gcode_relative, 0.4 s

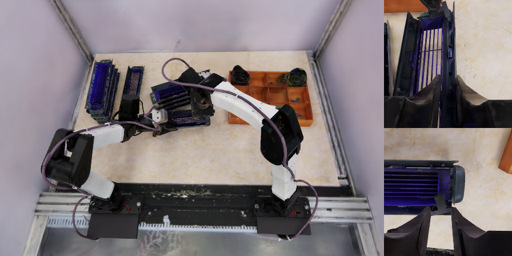R 315 -17 141, 41 8 -91, 11 -99 -3, 27. L 285 88 104, 15 -94 -29, -98 -10 -16, 18. Camera -184 -40 956, 48 6 -88, 3 -100 -6

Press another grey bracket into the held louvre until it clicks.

T1 G91 G1 X-0.1 Y0.1 Z-1.6 A-0.5 B0.5 C-0.3 S26.4
T2 G91 G1 X0.0 Y0.0 Z0.0 A0.0 B0.0 C0.0 S0.0
